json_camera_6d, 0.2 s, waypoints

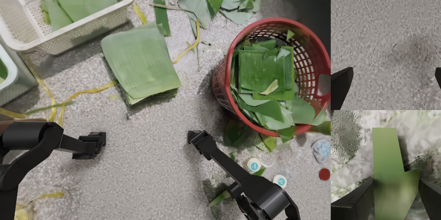R 339 411 675, -14 -2 99, 57 82 9, 44. L -285 476 337, -9 78 62, -99 -3 -11, 86. Camera 673, 12 -2 -99
{"right": {"position": [0.339, 0.411, 0.675], "rotation": [0.813, -0.573, 0.101, 0.566, 0.819, 0.092], "gripper": 0.044}, "left": {"position": [-0.285, 0.476, 0.337], "rotation": [0.072, 0.627, -0.775, -0.993, -0.025, -0.113], "gripper": 0.086}}

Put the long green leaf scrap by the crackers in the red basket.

{"right": {"position": [0.341, 0.413, 0.667], "rotation": [0.813, -0.573, 0.105, 0.569, 0.819, 0.066], "gripper": 0.040}, "left": {"position": [-0.285, 0.475, 0.337], "rotation": [0.073, 0.627, -0.776, -0.993, -0.025, -0.113], "gripper": 0.086}}
